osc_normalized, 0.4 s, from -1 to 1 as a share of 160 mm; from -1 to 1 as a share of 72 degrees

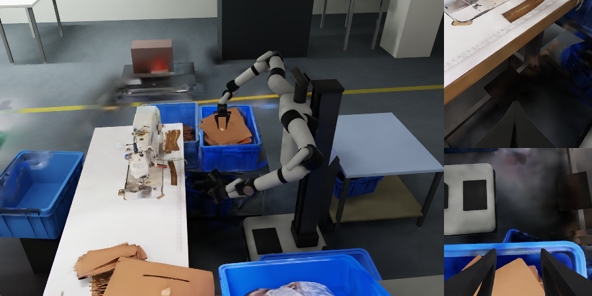R 363 -325 62, 7 58 -82, 100 -7 3, 42. L 483 230 51, 61 -60 -52, -71 -70 -2, 0. Base. Camera 580 1603 1245, -9 -82 -56, -99 11 0

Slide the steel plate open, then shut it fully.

[-0.002, -0.057, -0.001, 0.014, 0.001, -0.003, 0.06, 0.041, 0.018, -0.002, -0.030, -0.014, 0.026, 1.00, 0.000, 0.000, 0.000]
